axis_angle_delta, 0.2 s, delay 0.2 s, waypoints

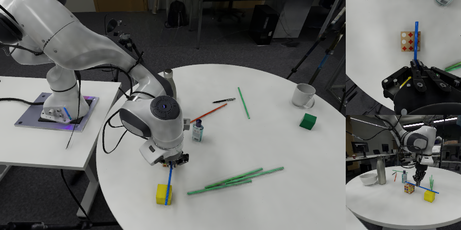R 513 -313 69, 1 18 -98, 100 -4 0, 7. Camera 554 -742 736, -6 72 -69, 100 8 0

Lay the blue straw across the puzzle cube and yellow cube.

position: -0.1 -0.1 0.0; rotation: -0.27 0.88 0.38 0.3; gripper: 0.0
